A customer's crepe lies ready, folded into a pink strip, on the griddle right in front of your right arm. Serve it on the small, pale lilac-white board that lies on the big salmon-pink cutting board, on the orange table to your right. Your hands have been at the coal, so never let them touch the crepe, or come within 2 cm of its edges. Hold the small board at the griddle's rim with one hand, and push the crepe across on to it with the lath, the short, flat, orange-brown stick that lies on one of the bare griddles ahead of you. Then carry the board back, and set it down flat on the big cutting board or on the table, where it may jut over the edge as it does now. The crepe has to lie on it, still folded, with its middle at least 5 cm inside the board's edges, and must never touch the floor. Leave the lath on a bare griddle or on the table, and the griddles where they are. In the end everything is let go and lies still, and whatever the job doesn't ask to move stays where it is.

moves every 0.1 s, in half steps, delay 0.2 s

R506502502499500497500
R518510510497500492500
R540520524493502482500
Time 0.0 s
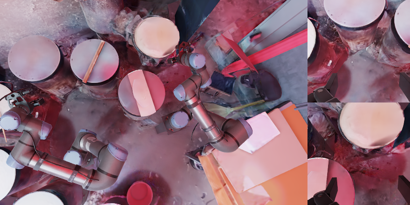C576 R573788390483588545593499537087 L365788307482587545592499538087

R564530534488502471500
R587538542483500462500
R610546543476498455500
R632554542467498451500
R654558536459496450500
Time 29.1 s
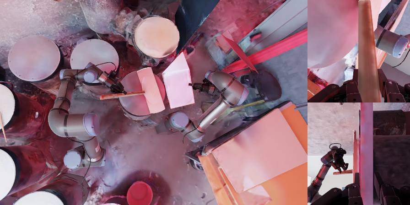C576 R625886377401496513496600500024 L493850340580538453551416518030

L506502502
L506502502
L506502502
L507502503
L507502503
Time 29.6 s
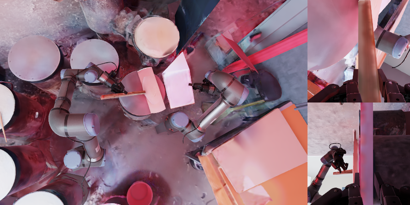C576 R625886377401496513496600500024 L494850340580538453551416518030

L507502503
L506502502
L504502502
hold
hold
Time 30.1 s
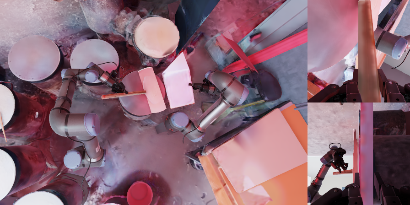C576 R625886377401496513496600500024 L496850340580538453551416518030

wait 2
R494500499 L514500504
R489500500 L524500506
R485500500 L532500507502498501490
R491500501 L529502508
R496500500 L531502509
L529500508
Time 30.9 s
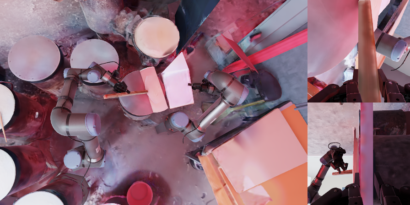C576 R623886377401496513496600500024 L500850342580539454551416518030

L527500509
L524502510
L524502510
L521502507
L519500506
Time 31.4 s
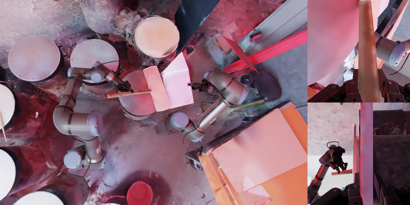C576 R623886377401496513496600500024 L506850344580539454551416518030

L515502506
L515502506
L513502506
L513500506
L511500505
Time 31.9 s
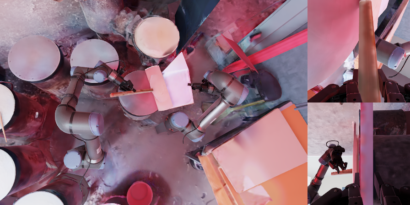C576 R623886377401496513496600500024 L510851345580539454551416518030

L509500504
L507500503
L507500503
L507500503
L507502503
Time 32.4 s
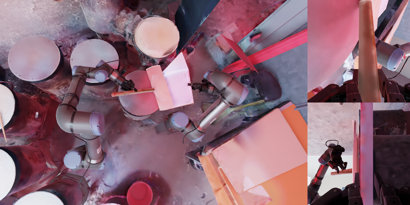C576 R623886377401496513496600500024 L512851346580539454551416518030

L507502503
L506500502
L506500501
L504500502
L506500502
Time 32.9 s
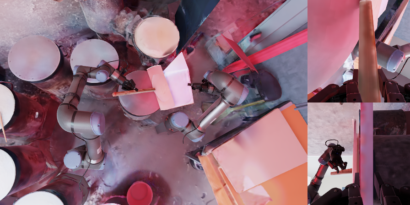C576 R623886377401496513496600500024 L514851347580539454551416518030

L506500502
L506500502
L504500502
L504500502
L506500502
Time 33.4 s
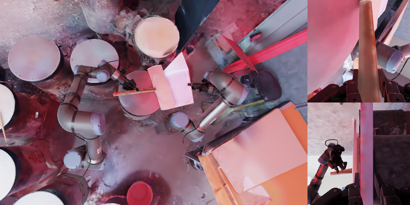C576 R623886377401496513496600500024 L515851347580539454551416518030

L506500502
L504500502
hold
hold
hold
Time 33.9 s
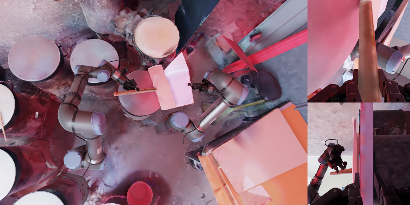C576 R623886377401496513496600500024 L516851347580539454551416518030

hold
R500498500 L510502507
L520502513500502500490
R500496500 L528502516500504500490
R500496500 L524502515
R500494500 L524502515500504500490
R500494500 L526502516500504500490
R500494500 L528502516500506500490
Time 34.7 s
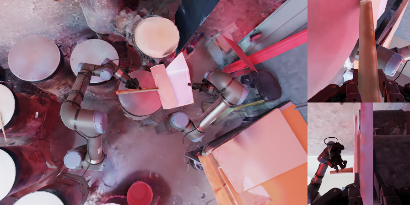C576 R623885377401496513496600500024 L521851350579539453552416517030

R500494500 L525504513
R500496500 L525502513
R500496500 L528502512
L532502512
L527502509
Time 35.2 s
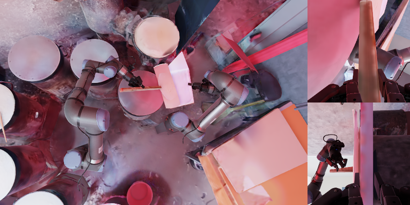C576 R623884377401496513496600501024 L527852354578539451552416516030

L525502508
L526502511
L532502512
L527502509
L527502509
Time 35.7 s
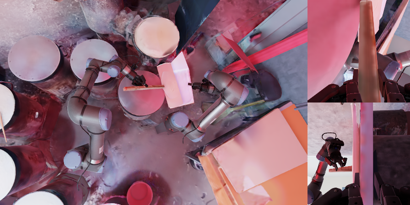C576 R623884377401496513496600500024 L533852356578539451552416516030

L527502509
L532500512
L527500509
L515496506
L504494502
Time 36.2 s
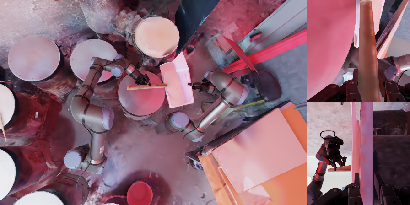C576 R623884377401496513496600500024 L539852359578539451552416516030

L498486499
L494480498
L493474497
L492476499
L494482499
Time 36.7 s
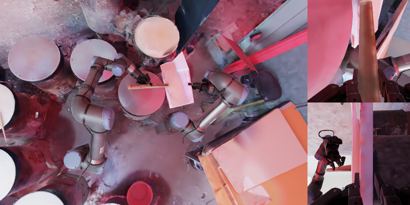C576 R623884377401496513496600500024 L540850359578539451552416516030

L494484499
L492484499
L492484499
L492486499
L493486497
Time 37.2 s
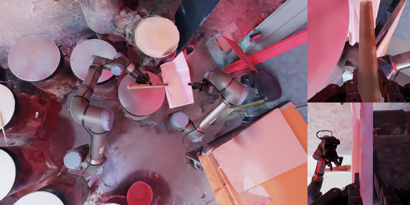C576 R623884377401496513496600500024 L539847358578539451552416516030

L493486497
L494488498
L494492498
L494492498
L494490499
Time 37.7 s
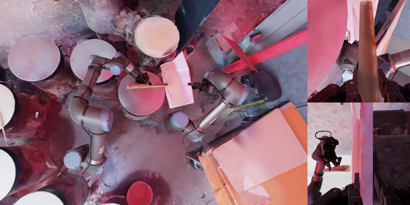C576 R623884377401496513496600500024 L538845358578539451552416516030

L494492499
L496492500
L496492498
L496492498
L494492498
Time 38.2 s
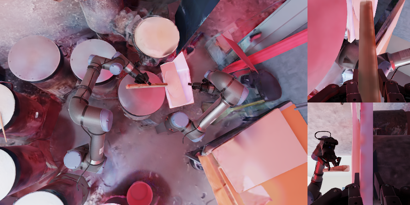C576 R623884377401496513496600500024 L537844358578539451552416516030

L494492498
L494492498
L496492498
L496492498
L496492498
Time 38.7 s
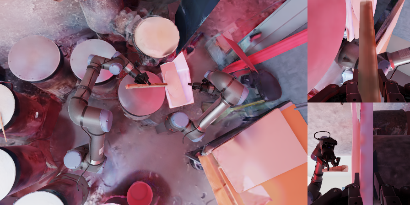C576 R623884377401496513496600500024 L537842357578539451552416516030

L496494500
L496496500
L497496501
hold
hold
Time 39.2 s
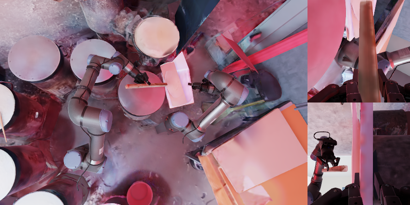C576 R623884377401496513496600500024 L536842357578539451552416516030

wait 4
R508494508 L492500503511500500490
R516490513500498500490 L485500509523500501490
R521488518 L483500510528498501490
R522490516 L483500510528498501490
R521490518500498500490 L480502511529498499490
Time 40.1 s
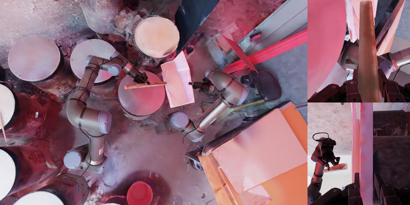C576 R625882378401497513497600501024 L534841358578543454552415508030

R522490516 L480500511526498500490
R522492516 L480502511528496501490
R522492516498498499490 L483502510529496504490
R522494516 L483502510527496503490
R522492516499496502490 L483502510526496505490
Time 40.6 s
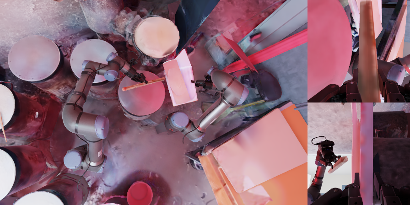C576 R629880382401497511497600501024 L530841361578553467553416490030

R523494517 L482502512528496506490
R522494516500496500490 L483502510527496507490
R522494516 L483502510525494507490
R523492517500496500490 L483504510527494507490
R523492518 L483504510525494507490
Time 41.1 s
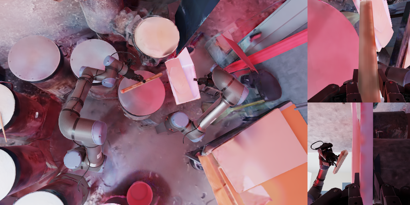C576 R634878386400497509497600501024 L526841364577562482557422473030

R522494516 L483504510525494507490
R523494517498498499490 L483504510527492509490
R523494517 L483504510527494509490
R522494516499496502490 L484506511526492511490
R522492516 L485506509523492512490
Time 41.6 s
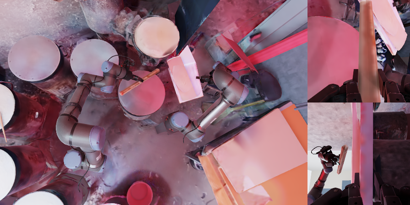C576 R639876390400497506497600500024 L522842366573568500563433461030

R522494516 L486506507523492512490
R522494516498498499490 L483506508523492512490
R523494517498496499490 L483508510525490513490
R523492517 L485506509523490512490
R522494514 L485506509522492514490
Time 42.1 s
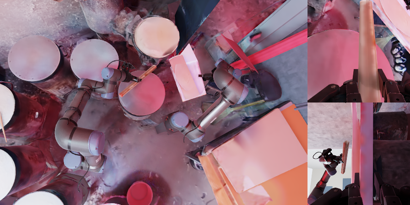C576 R644874394400497504497600500024 L518843369566573519571448453030

R522494514500498500490 L485506509522492514490
R522494516 L485506509522490514490
R522494516500496500490 L486506507519490512490
R518494514 L487508505516490513490
R519496512 L489508506516492513490
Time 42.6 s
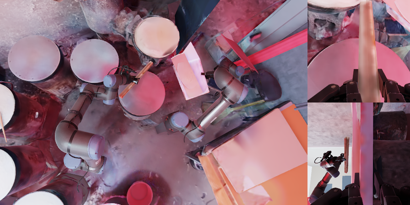C576 R649872397400497502497600500024 L514844371555575537580465451030

R515496511499498502490 L491506505514492513490
R516498509 L491504505513494510490
R514496508 L492506503511494509490
R511498509 L492506503509494508490
R512498507 L494508504508494508490
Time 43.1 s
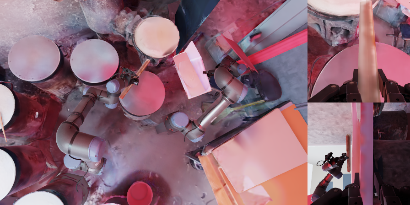C576 R653871400400497500497600500024 L511845373545574549586479453030

R510498507500498500490 L495508502508494508490
R511498505 L495508502508496508490
R507500505 L496506500506496507490
R507500505 L497508501505496504490
R507500505 L497508501505496504490
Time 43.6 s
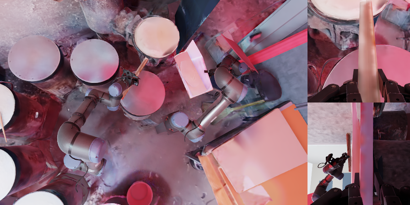C576 R655870402400497499497600500024 L510845374538573556589488455030

R507500505 L497508501505498504490
R506500502 L497506501
R506500502 L498506499503498503490
R506500502499498502490 L497506501503498503490
R506500502 L497506501505496504490
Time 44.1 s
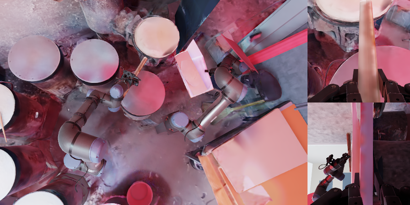C576 R656870403400497499497600500024 L509846374535572560590492457030

R506500502 L497506501
R505500504 L498506499503498503490
R505500504 L498506499503498503490
R505500504 L497506501
R506500502 L497508501503498503490
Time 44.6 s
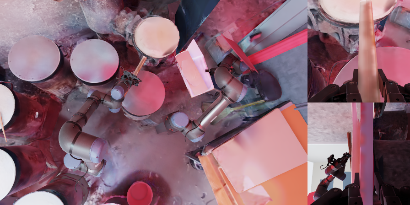C576 R657869404400496498496600500024 L508846375532571563591496459030

R506500502 L497508501503498503490
R506500502 L497508501505498504490
R504500502 L500506500
L501506498
L501504498
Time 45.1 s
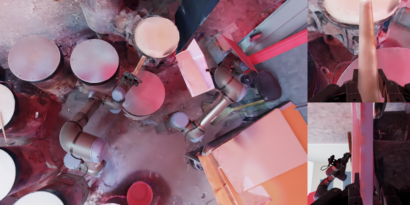C576 R658869404400496498496600500024 L507846375529570566592500460030

L501504498
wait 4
R502500496500498500490
R503498482500494500490
R507494464500488500490
R512490442500482500490
R520486424500476500490
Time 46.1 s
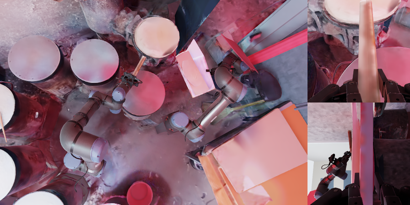C576 R659869402400496496496600500024 L507847375529570566592500460030

R528484405500470500490
R534482391499466502490
R544478377499462502490
R552476368499458502490
R564476360500456500490
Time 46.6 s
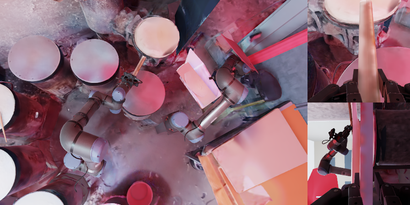C576 R664866382404495474495600499024 L507847375529570566592500460030

R573476355500454500490
R585476354500452500490
R593476355500448500490
R605476358500448500490
R612476361500448500490
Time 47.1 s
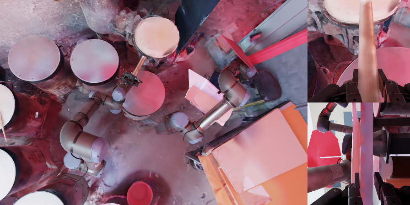C576 R681862350419495441496600497024 L507847375529570566592500460030

R619478370500448500490
R621480380500448500490
R625482392500448500490
R622482402500450500490
R621482415501454498490
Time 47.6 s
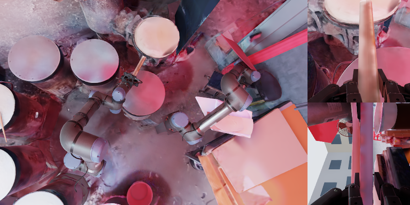C576 R708857320451495413497600495024 L507847375529570566592500460030

R614484427503456499490
R609486438503460499490
R597488450503462499490
R587490459501468498490
R574490469501472498490
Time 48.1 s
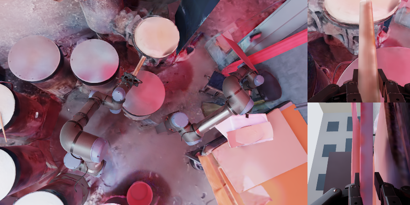C576 R735854302485496401499600496024 L507847375529570566592500460030

R560492478500478500490
R543494486503484499490
R524494491503492499490
R509496495
hold
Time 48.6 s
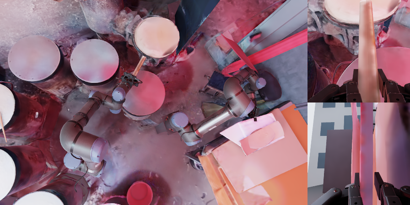C576 R749853296504496400500600496024 L507847375529570566592500460030

hold
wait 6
L487504514
L448510550497500501490
L390520599497500503490
L331526634
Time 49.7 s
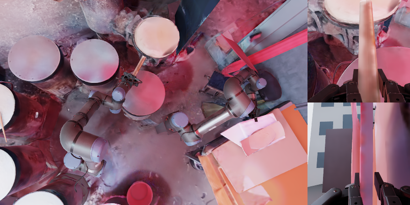C576 R750853296504497400500600497024 L506847377529570565592500460030

L285532651497500503490
L252530646
L240526628501500498490
L251522598
L292516568505498498490
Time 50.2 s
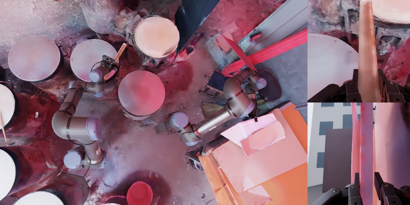C576 R750853296504497400500600497024 L463854406528572564592500460030

L362510538
L439504515
L485500504
L499498502
hold
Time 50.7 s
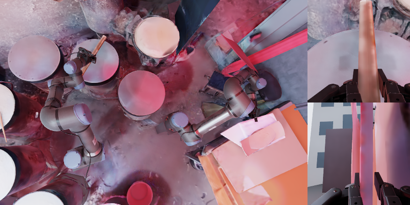C576 R750853296504497400500600497024 L428857418528570566592500460030

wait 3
R500512500500496500490 L498510499
R502524501500492500490 L500522500
R502534501499488502490 L500530500
R503532499500490500490 L500530500
R501528498498490499490 L499526497
R501516498498494499490 L501518498
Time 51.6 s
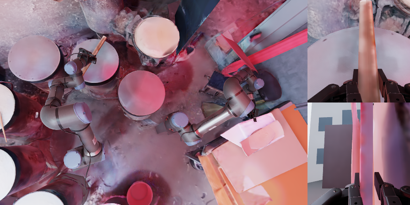C576 R750857296509497400500600497024 L428860418528570566592500461030

R500516500499494502490 L501516498
R500520500499496502490 L500518500
R500524500500494500490 L500520500
R500520500500494500490 L500520500
R498522499 L499516497
